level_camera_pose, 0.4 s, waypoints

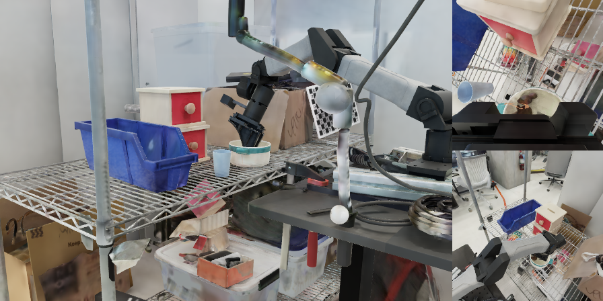R 70 251 1196, -45 88 -13, 21 25 94, 42. Camera 283, 0 20 98, 100 0 0
R518563549455588487521525594042

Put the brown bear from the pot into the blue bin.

R519567547457589483522528593042
